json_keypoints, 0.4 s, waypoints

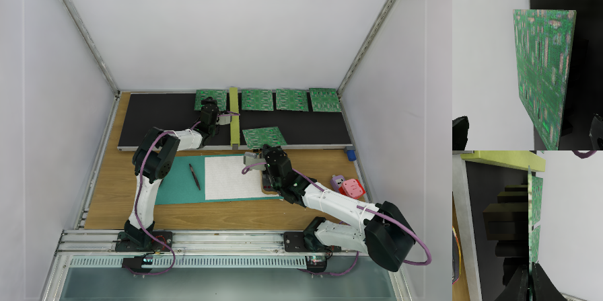R 303 -140 179, 92 13 -37, 37 4 93, 2. L 556 80 104, 94 -1 -35, -35 2 -94, 86. Camera -164 7 950, 51 0 -86, 0 -100 0
{"right": {"points": [193.1, -155.4, 223.4, 299.4, -140.7, 168.5, 307.6, -139.8, 189.4]}, "left": {"points": [443.3, 80.8, 145.7, 537.4, 80.9, 54.4, 574.2, 79.0, 153.4]}}

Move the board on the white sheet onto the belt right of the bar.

{"right": {"points": [233.5, -213.0, 228.1, 342.3, -191.4, 181.0, 348.5, -190.6, 200.0]}, "left": {"points": [450.6, 81.0, 134.6, 544.8, 80.3, 43.3, 581.5, 78.3, 142.6]}}
